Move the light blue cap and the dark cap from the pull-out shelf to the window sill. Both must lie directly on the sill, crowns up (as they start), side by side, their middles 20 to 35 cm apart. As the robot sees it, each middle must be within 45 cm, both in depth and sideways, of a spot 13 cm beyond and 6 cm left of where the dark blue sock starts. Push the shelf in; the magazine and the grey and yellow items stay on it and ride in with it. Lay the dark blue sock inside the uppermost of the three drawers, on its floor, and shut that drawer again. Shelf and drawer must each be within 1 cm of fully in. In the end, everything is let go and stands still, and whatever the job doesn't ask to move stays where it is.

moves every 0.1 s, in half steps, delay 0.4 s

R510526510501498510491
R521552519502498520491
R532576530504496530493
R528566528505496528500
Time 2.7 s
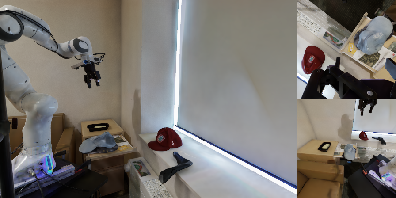C507 R405514510522597495419521554090e349452402

R530570529504496530492
R527572529507496532492
R526580531508496534491
R521562524507496527500
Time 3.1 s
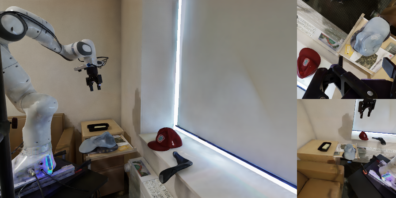C507 R409522512513599496417513554081e352450405

R522566522507496527491
R519570523509494528491
R521580524512494532491
R520564518509496524500
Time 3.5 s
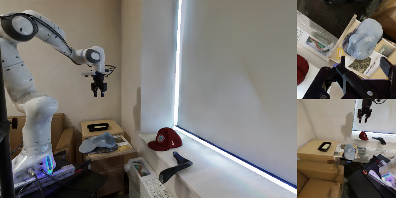C507 R413533515498600498415499553073e358448412

R519570515511496525491
R514574515515494527491
R514584515518494529493
R513566510515496522500
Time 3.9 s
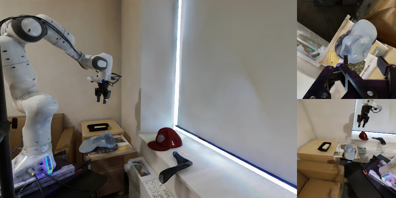C507 R416545517482598501416484551063e364447419

R512570507515496522491
R508574507519496523491
R507584504522496526493
R508566502517496519500
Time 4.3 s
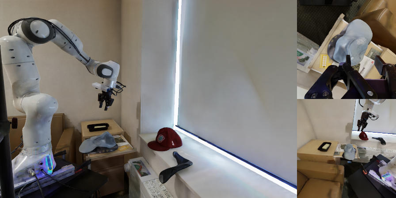C507 R418555518470595506417471549055e369447425

R506570497520498518492
R502574497524498518492
R498584492528498520491
R497592482529498521500
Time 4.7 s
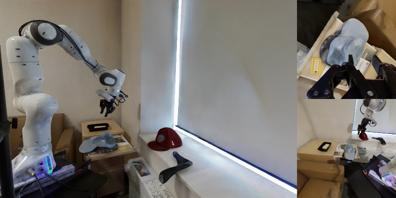C507 R418566517459590513421457544045e374448432

R494596478530498520500
R492594477530500520500
R488592477533500519500
R483590477534500517500
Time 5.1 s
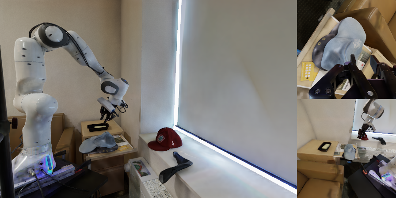C507 R417577516449583522426444537037e380450439

R479586476534500517500
R474582476535500520500
R471578479535500520500
R470572483536502518500
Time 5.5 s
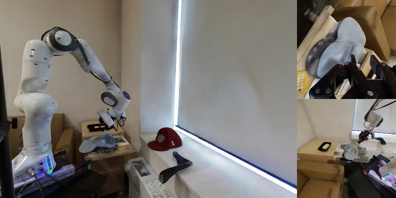C507 R414592512441573534432432528037e387454448

R480552491527502513500
R481542496524502511500
R485532505522500510500
R487526511523502508500
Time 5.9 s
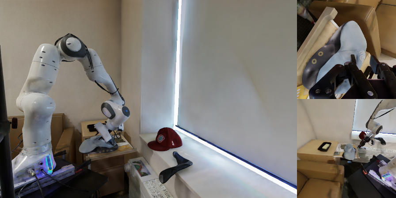C507 R409604508435561545439423516037e396460456

R491524511520502509500
R495520509517502507500
R500516509515502506500
R501514510513502505500
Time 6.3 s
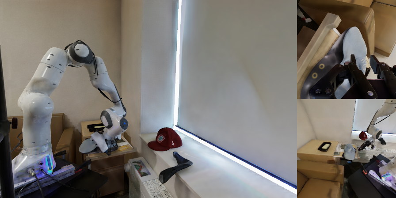C507 R405611505432553550443418509037e403466461

R500512512513502505500
R500512512513504505500
R501510510513504505500
R504504509511504504500
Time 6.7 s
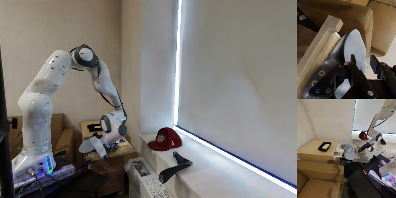C507 R403615505430549552445416505037e407470463

R507500511510502503500
R509496512508502502500
R510494515506502501500
R509492512506502501500
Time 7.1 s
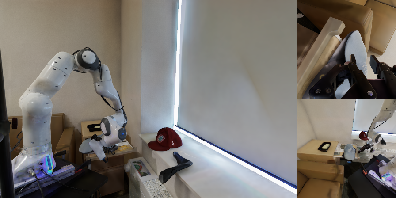C507 R401617504429546554447415502037e409473464

R507492511506502501500
R507494508504502500500
R506498506
R503500502
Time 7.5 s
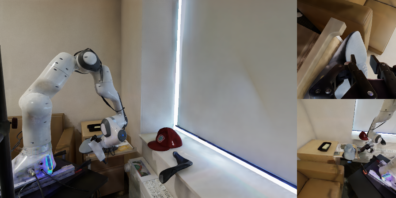C507 R401617505429545554447415501037e411474465

hold
hold
hold
hold
